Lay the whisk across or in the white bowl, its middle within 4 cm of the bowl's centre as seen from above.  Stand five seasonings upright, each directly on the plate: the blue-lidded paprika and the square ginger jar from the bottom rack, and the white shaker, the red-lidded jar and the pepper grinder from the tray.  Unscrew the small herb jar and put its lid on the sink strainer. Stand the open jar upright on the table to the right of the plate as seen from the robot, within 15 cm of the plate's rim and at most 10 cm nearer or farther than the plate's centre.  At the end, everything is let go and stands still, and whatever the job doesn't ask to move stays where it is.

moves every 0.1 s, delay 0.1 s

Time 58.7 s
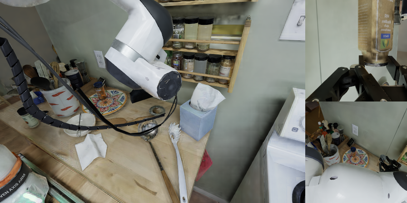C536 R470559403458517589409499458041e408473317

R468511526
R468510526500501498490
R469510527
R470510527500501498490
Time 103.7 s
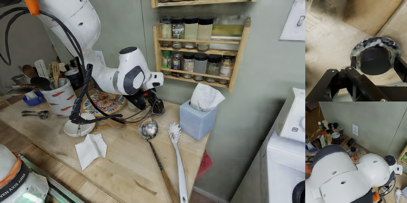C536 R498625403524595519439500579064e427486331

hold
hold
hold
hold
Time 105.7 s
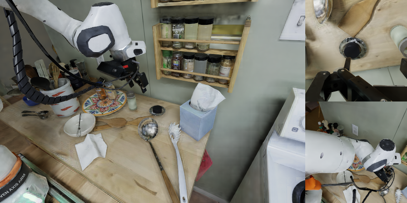C536 R477590399516598515425502566080e388470323

R459488528498493503500
R459490530499494503500
R459490532499495504500
R459489533499496504500
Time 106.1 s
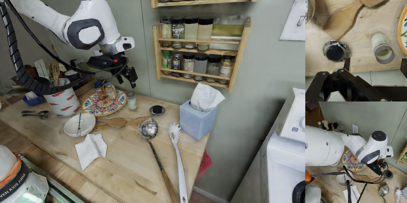C536 R464588405513599512420503560081e382470324

R459488534499496504500
R459487535499496504500
R459487536499496504500
R459487536499496504500
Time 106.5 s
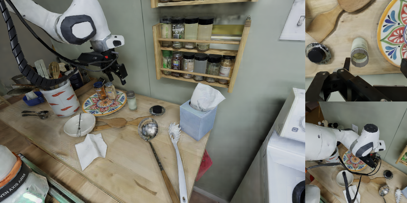C536 R452587412509599508417503556081e378470324

R460487536499495504500
R460487535498495504500
R460487535498495504500
R460488536498496504500
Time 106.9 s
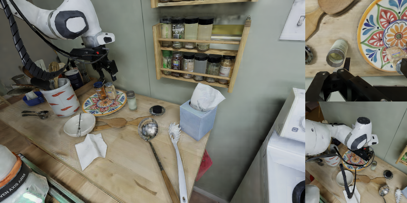C536 R439585419506600505415503553081e376471324

R460490538499496504500
R459491539500496505500
R459492540500496505500
R458492540500496505500
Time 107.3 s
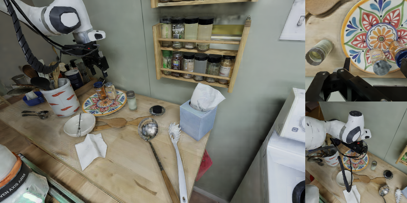C536 R426584426506600501413504549081e376471325

R458492540500497505500
R457493540500498506500
R456493540501498506500
R456493540501498506500
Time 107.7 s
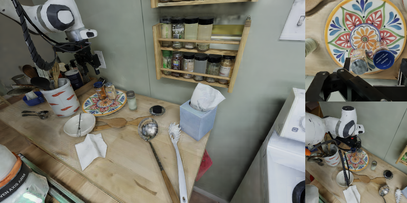C536 R414583433505600499412505547081e380471327

R456493540501499506500
R455493540501499506500
R454494541502499506500
R454494541502500506500e534512525
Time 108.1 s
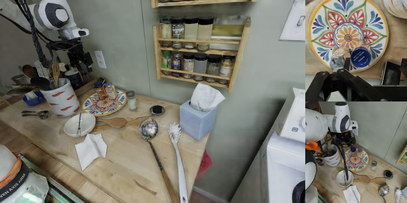C536 R402582440505600499411505545081e387472330

R454495540502500506500e531514528
R455496539501500506500
R456497538500500505500
R456498538500501505500
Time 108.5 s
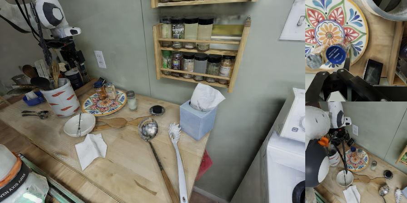C536 R389581448504600500411504545081e392474336

R456499539500501505500
R456499539500501505500
R456501538500500505500
R456502537500500505500
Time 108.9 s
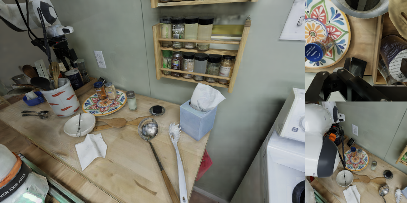C536 R376580456504600501411503545081e396478343

R455504534499501505500
R454506532499501504500
R452509529499501504500
R451511527499501504500
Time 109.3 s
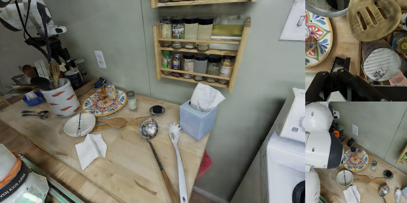C536 R363580462503600501411502545081e397483351

R451514523499501504500e490524534
R452516520499501503500e487523532
R453518516
R453519514
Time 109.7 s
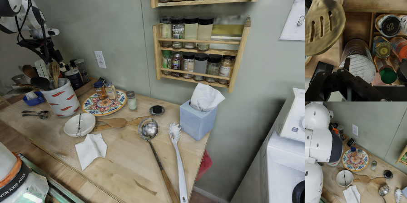C536 R349583465502600501411501545081e394487358

R453521512
R455521511
R467518511
R470517511
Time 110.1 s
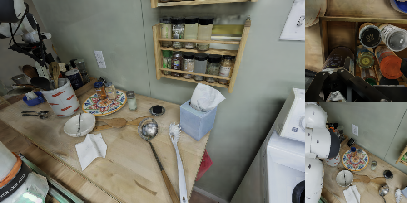C536 R335587465502600501411501545081e390490363

R473515511
R474515511
R476514510
R479513509
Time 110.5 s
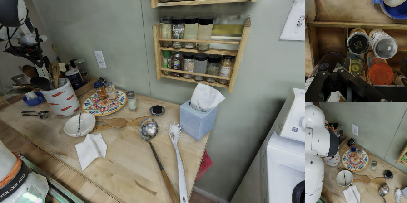C536 R328590465502600501411501545081e388493365

R482512509
R484511510
R486511510
R486511509
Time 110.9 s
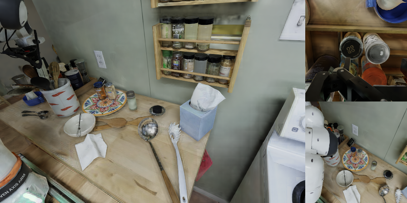C536 R324591465502600501411501545081e386494367

R486511509
R487511508
R490510508
R493509508
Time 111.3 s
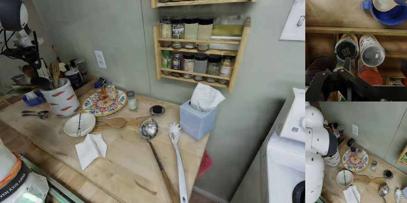C536 R321592465501600501411501545081e385496368

R495508509
R495507509
R495507507
R496505505
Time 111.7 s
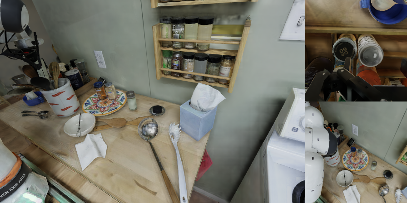C536 R321594467501600501411500546081e385497369

R497503502
hold
hold
R501498499
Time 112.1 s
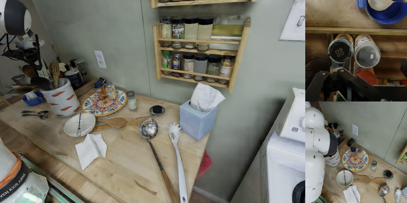C536 R319595468500600500411500546081e384499371

R502498499
R502498499
R501499498
R501499498
R501499498
R501499498
R501499498
R501499498
R501499498
R501499498
R501499498
R501500498
hold
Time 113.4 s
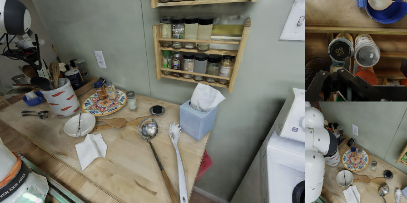C536 R319595468500600500411500546081e384499371

hold
hold
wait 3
R505504501
R508509501
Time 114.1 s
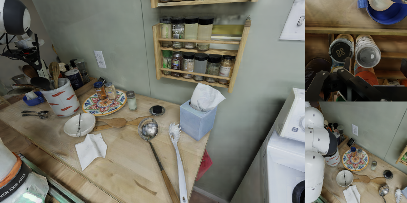C536 R320595467501600500411500546081e384498371

R508515501
R506519502
R502516503
R498517504
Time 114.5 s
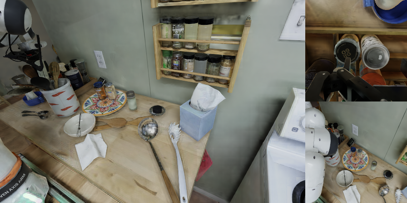C536 R323598466502600499411502546081e385498371

R495516505
R494517505
R494515506
R493515506
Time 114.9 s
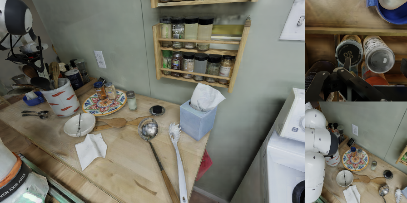C536 R324601466502600499411503546081e385499371

R493515507
R492516507
R492517507
R492514507
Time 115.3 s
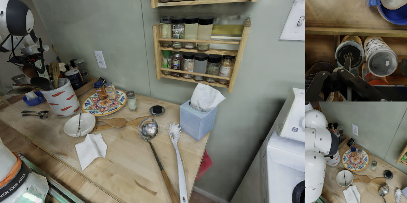C536 R324603466502600499411502545081e386499371

R492511507
R491508507
R491507507
R492506506
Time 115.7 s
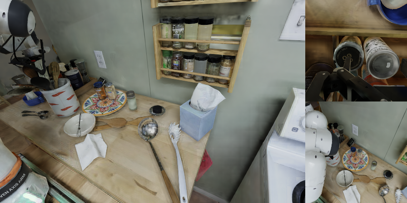C536 R324605466501600500411502545081e386500372

R494504505
R496502504
R498500504500500501460
R500499503500500500460
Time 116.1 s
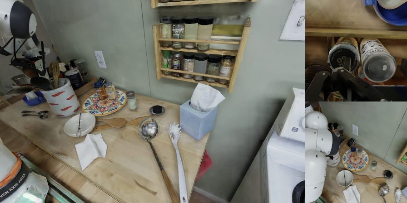C536 R322607467500600500411500545079e386502373

R500499502500500500460
R501499500499500500460
R501499499499500500460
R501500498499500500460
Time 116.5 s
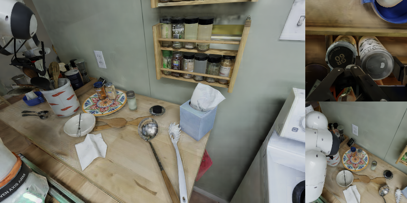C536 R322607468500600501411500546051e385502373

R501500498499500500460
R501500498499500500460
R501500498
R501500498
R501500498
R501500498
R501500498
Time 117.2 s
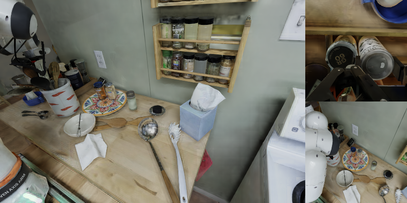C536 R322607468500600500411500546051e385502373

hold
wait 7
R499486499
R499472499
R499453500
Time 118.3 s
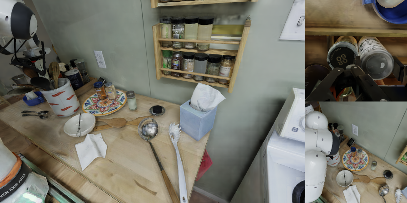C536 R322606467500600499411500546051e385502373

R500438501
R502428501
R502426500
R506428500
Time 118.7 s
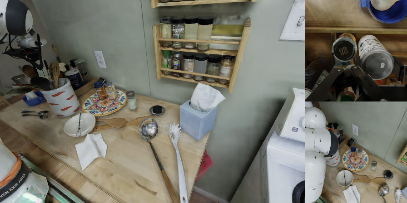C536 R322592468499600498411500546051e385498370

R509431500
R521443501e498479479
R531455503e503480480
R542469504
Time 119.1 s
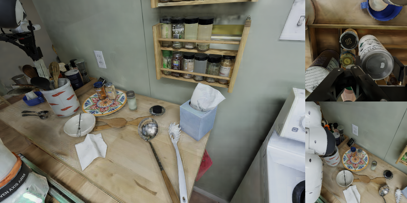C536 R324573468499600498411500546051e385493366

R549478504
R551484504
R552487502
R551488497
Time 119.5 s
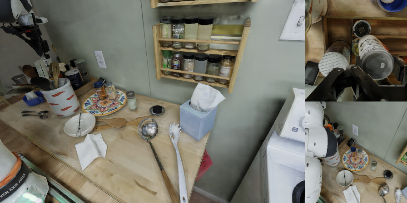C536 R337567470498600498411499546051e388490362

R551488494502499498490
R550489490502499497490
R550490487503500497490
R549492482503500497490
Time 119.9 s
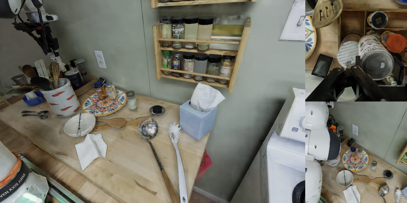C536 R352565470498600497411499546051e392487358

R548493480503500497490
R547495478504500498490
R545497476504500498490
R544499473505500497490
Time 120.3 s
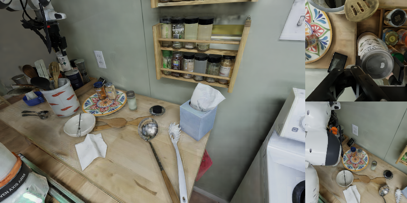C536 R366564465497600496411499546051e394483352

R543500470505500497490e480474455
R541502467505500496490
R541503464504500495490
R541504462504500495490
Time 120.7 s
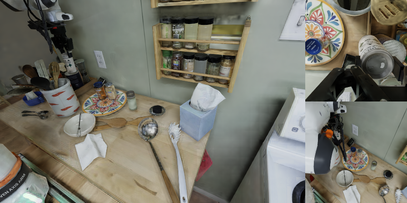C536 R377565458496600496411498545051e393477343

R540505460505500495490
R538507459505501495490
R536508457505501495490
R534510456505501495490
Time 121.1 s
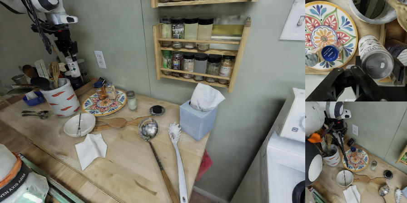C536 R386568447495600496411498545051e387473333

R534512456505501494490
R532519460505501494490
R530525464504501494490
R525534474504501495490
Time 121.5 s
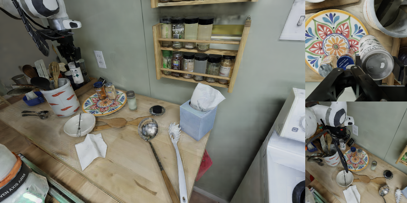C536 R394573436496600496411498545051e380471325

R521540483504500495490
R517544491504500496490
R514546496504500496490
R513547501503500497490
